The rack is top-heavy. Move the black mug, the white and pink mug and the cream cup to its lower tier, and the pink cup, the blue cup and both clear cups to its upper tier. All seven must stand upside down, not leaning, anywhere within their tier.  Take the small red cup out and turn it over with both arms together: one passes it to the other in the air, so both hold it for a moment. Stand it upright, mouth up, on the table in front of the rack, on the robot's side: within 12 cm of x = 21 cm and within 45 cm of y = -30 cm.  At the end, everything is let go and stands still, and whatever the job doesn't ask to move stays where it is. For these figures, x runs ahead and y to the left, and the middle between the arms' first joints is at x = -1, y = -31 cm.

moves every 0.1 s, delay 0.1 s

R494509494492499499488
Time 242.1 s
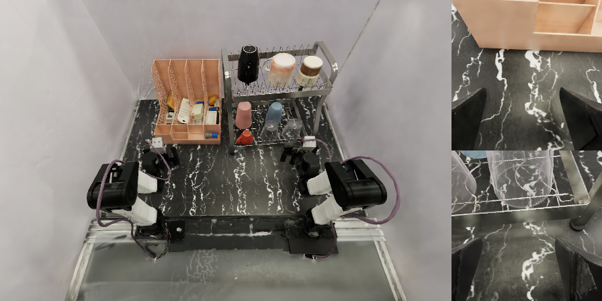C559 R575696367502524597600503498089 L424703367500534594600496502089

R488518487484497498488
R475509485483494498490
R465493488485491498500
R464485493488492498500
R457477495488490498500
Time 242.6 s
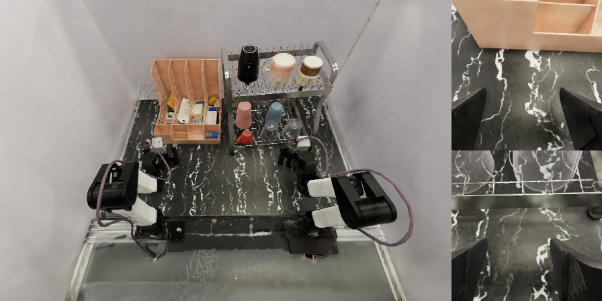C559 R566695363493536593600501507076 L424703367500534594600496502089

R451476494486488497500
R449478496486487497500
R454479499488488497500
R460485500489489496500
R471493499490492497500
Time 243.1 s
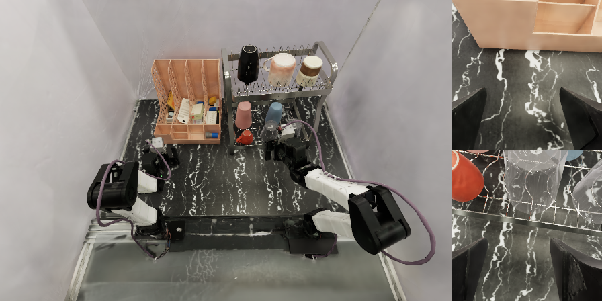C559 R547685364478546586597500525076 L424703367500534594600496502089

R468494503491491497500
R464493507492489497500
R459489511493488498500
R467489509495490499500
R473491509496491499500
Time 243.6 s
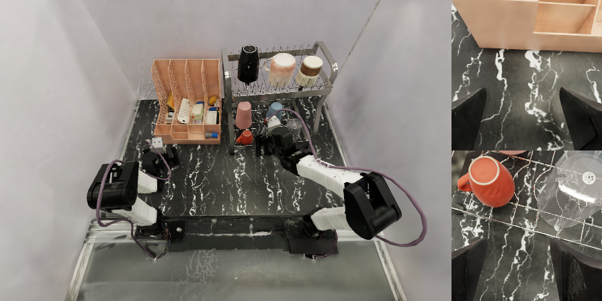C559 R535683368470555578594500535076 L424703367500534594600496502089

R478494508497492498500
R477494511497491498500
R478493510498491498500
R482492507499493499500
R485492506500494499500
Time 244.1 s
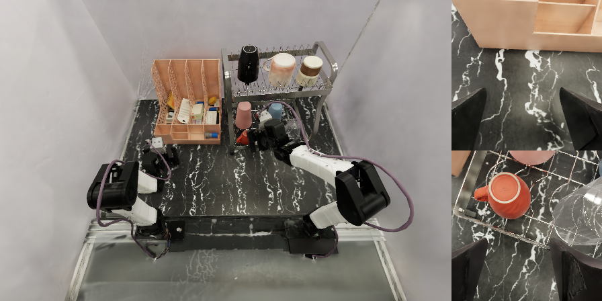C559 R530683371467560573591501541076 L424703367500534594600496502089

R486493506500495499500
R485493508500495500500
R485492509501495500500
R485492509501495500500
R487491507501496500500
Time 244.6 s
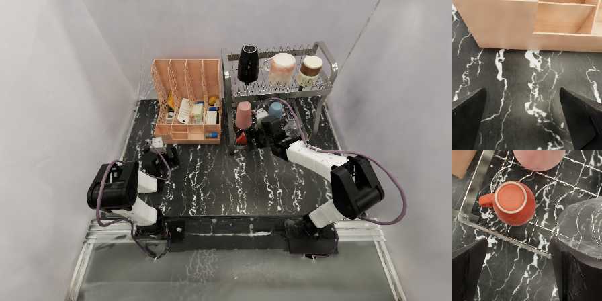C559 R527683373465561571590501544076 L424703367500534594600496502089

R489491505502497500500
R491491503502497500500
R492492502502497500500
R492492502502497500500
R492492502502497500500
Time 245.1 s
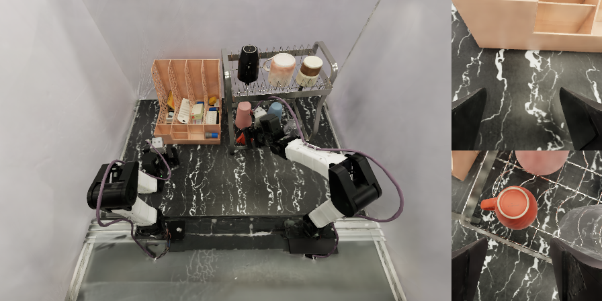C559 R526683374465561571590500545076 L424703367500534594600496502089

R493493502
R495495502
R498498501
hold
hold
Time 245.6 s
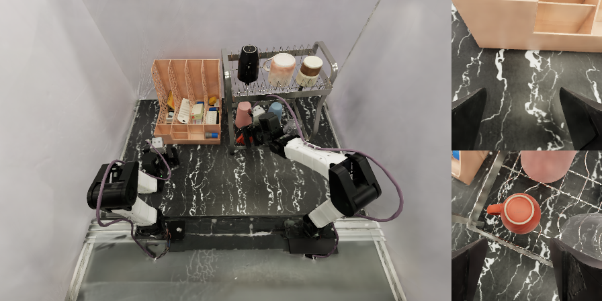C559 R525681375463560571588500547076 L424703367500534594600496502089

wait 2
R501506510501502501500
R502512520501503501500
R502511520502503501500
R499510522502502502500
R498504522504502503500
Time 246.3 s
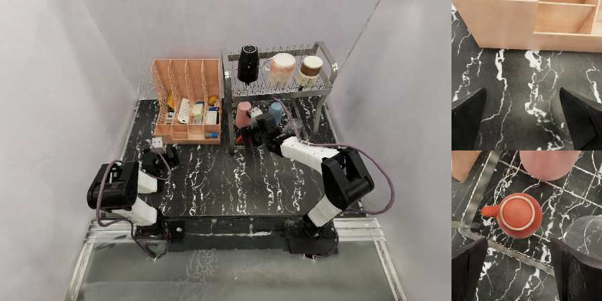C559 R524688377464563569589500546076 L424703367500534594600496502089

R496501523505502503500
R497502522504502503500
R499500517504501502500
R498497515504501502500
R497496514504501502500
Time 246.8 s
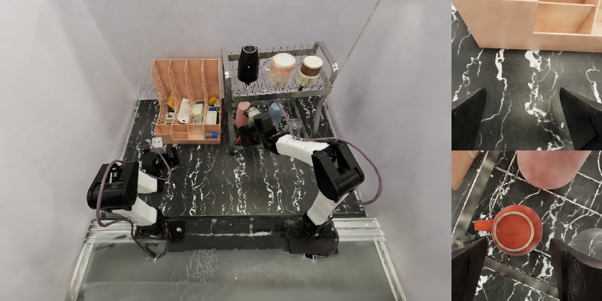C559 R522691381464563569588500547076 L424703367500534594600496502089

R495496513504501502500
R494497513503500502500
R495498512503500502500
R496496511503500502500
R498495508503501502500
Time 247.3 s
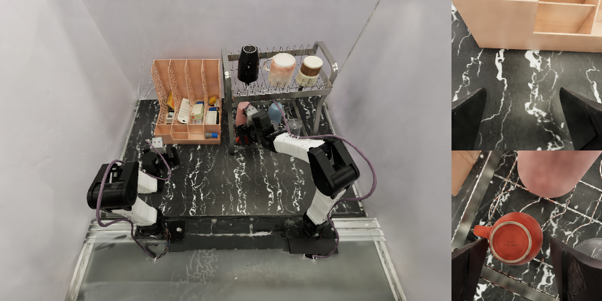C559 R520692384463563569588500547076 L424703367500534594600496502089

R499493507503501502500
R499493506503501502500
R499493506503501502500
R500494506503501502500
R500494506503501502500
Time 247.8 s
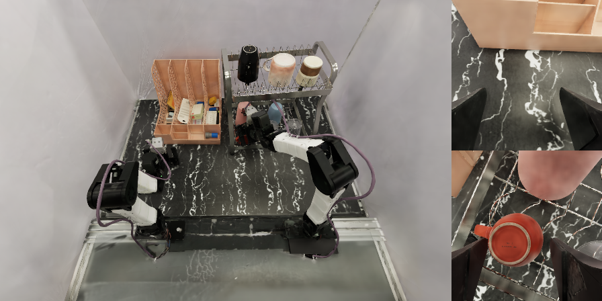C559 R520692385463562569588500547076 L424703367500534594600496502089

R500495505503501501500
R500496504
R501498502
hold
hold
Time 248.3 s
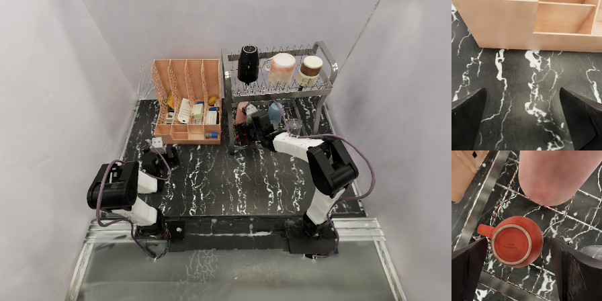C559 R519691386462560571588500547076 L424703367500535594600496502089

hold
hold
R501501500500500500460
R501501500500500500460
R501501500500500500460
R500501499499500500460
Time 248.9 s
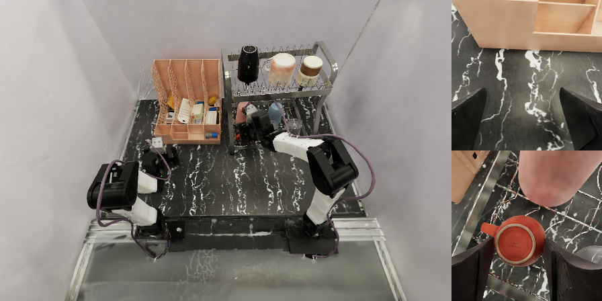C559 R519691386462560571588500547059 L424703367500535594600496502089

R500501499499500500460
R500501499500500500460
R501492497499501501490 L505502493496506500500
R502484494498502503490 L510503486492512499500
R505471486499505509490 L515489480494519499500
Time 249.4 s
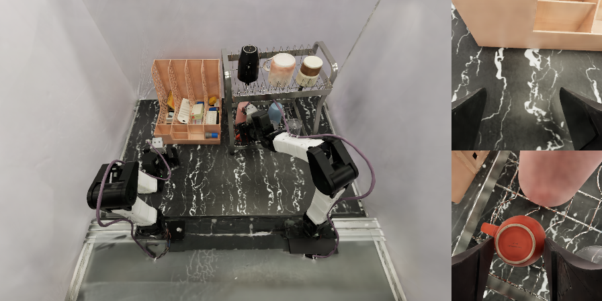C559 R519691386462560571588500547059 L425704366502538593600495499089

R507459478500507516490 L518473477498523499500
R508455470502508521490 L524464477502526499500
R509462465502509524490 L528465476503528499500
R506478473501507519490 L525480480500523499500
R502485474499507521490 L526481481500524499500
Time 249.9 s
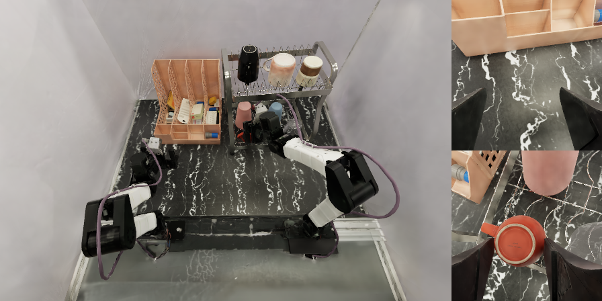C559 R523679376459552575591516539059 L430691359525533591597495475089

R499485474499507524490 L528476482502525499500
R496482468498507528490 L532468480505527499500
R491474468499507531490 L534462480508528499500
R487469472499507533490 L538464478508529498500
R484471472498506533490 L538468477507529498500
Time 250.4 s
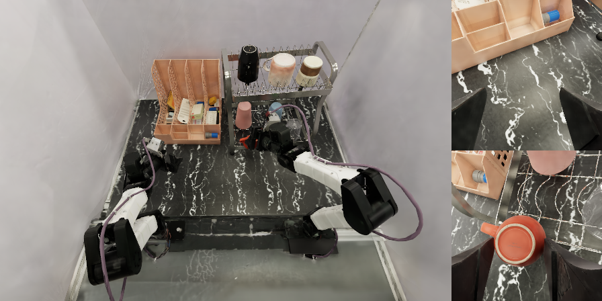C559 R524675366455543578587540528059 L440681353549527583586495450089

R485475472496505533490 L540469477506529497500
R487477472495505533490 L543469476507529497500
R489481480497503525490 L533476482505522498500
R489480480497503526490 L534476481506522497500
R489479479496503527490 L534475482506523497500
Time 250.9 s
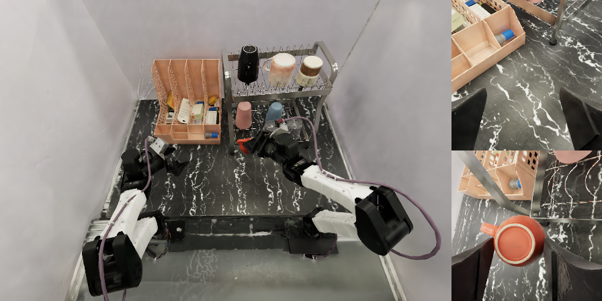C559 R520669358449532580572566520059 L451672347571520568570496429089

R490480475495503529490 L541470480507525496500
R491478474495503531490 L545467480508527495500
R494480482497503524490 L533473485506520496500
R495481484496503524490 L532474486506519495500
R495481483496502525490 L533473487507518495500
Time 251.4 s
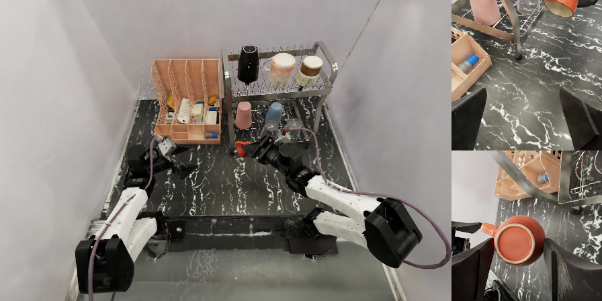C559 R517664350444522580552584514059 L464666341587513548549498413089

R495485484496502522490 L531474489507516495500
R495484482496501522490 L535473488507517495500
R495482483496501523490 L536472489507517494500
R496483483496501522490 L535473490507516494500
R497484482496500522490 L539474490506516494500
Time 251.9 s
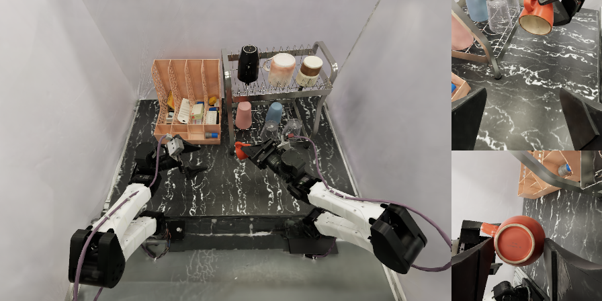C559 R515661344440513579531595508059 L478661336596507529529499404089

R497485483496500521490 L538476492506514494500
R497486484496500520490 L538476494505512495500
R498487485497500518490 L534480497504509496500
R498488487497500515490 L528482500504505496500
R500490490498500513490 L523485502503503497500
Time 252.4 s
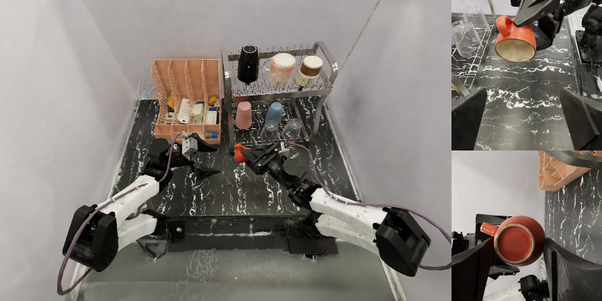C559 R513658339438506578513599502059 L492657331599503511511499401089

R500491491498500511490 L519488503503502497500
R501494493499500509490 L514488504503501497500
R500496493499499507490 L511489504503500498500
R500497493500499506490 L510490503502500498500
R500498493500499506490 L511490503
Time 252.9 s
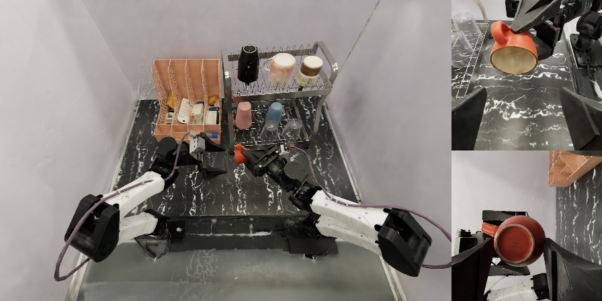C559 R513656337437503578506600500059 L497656330600502507507499400089

R500498492500499505490 L512492503502500498500
R500498492500499505490 L512493503501500499500
R500498493500499504490 L510491503
R501498494500500504490 L507489504
R501499496500500503490 L504491504
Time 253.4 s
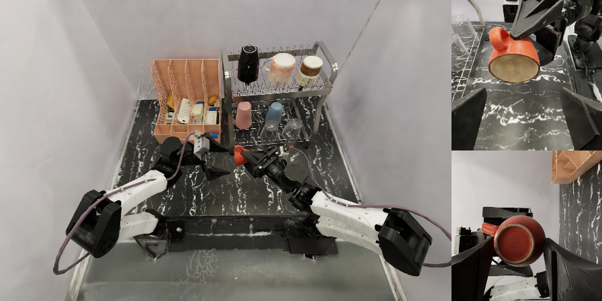C559 R512656336436502577503600500059 L500657330600502506506499400089

R502499496501500503490 L502492504
R502500496 L502493504
R502500496 L502493504
R501499497 L502493503
R500497498 L502496502
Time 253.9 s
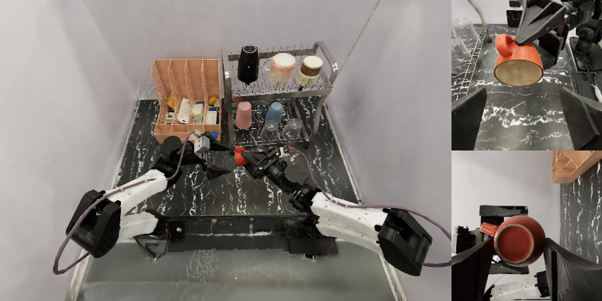C559 R512656335436502577502600500059 L500655331600501507507500400089

R500496499
hold
hold
hold
R500502500
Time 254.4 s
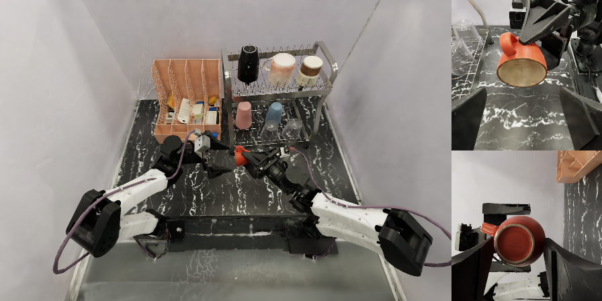C559 R512655335436499577500600501059 L501655331600501507507500400089

R500502500
R500502500
R500502500
hold
R500502500
hold
R500502500
R500502500
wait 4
L508499503501499499500
L516498506501498499500
L522498506
L521496506502498499500
L517495506503497498500
L514495506503498498500
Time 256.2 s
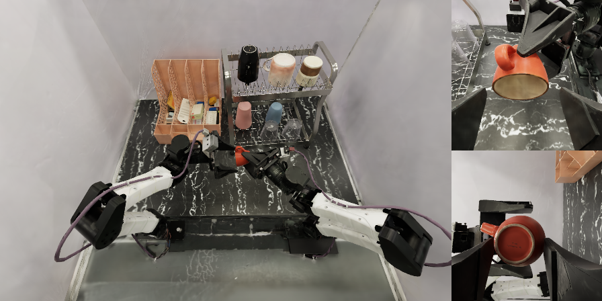C559 R512655335436500577500600500059 L508656331600502506506499400089

L510496506503498498500
L508496504502498498500
L507495503502499499500
L508495501
L509496501
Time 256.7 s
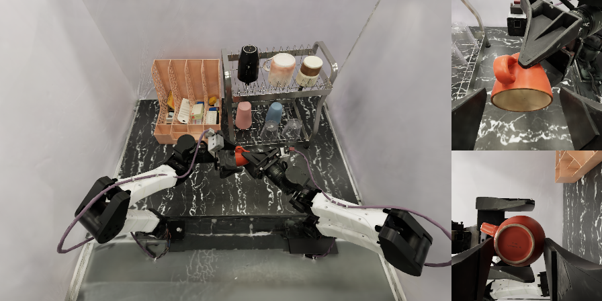C559 R512655335436500577500600500059 L512655332600501506506499400089

L508499501
L505500502
L502498503
L500496503
L500496502
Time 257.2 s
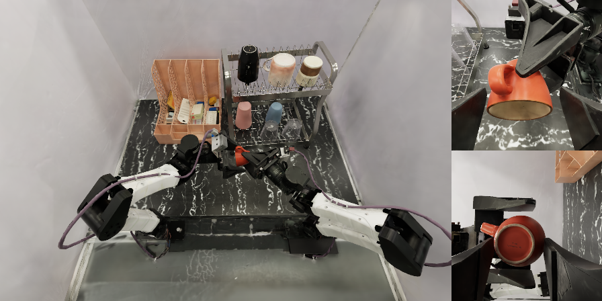C559 R512655335436500577500600500059 L514656331600502506506499400089

L500496502
L500496502
L500496502
L500496501
L500496501
L500498501
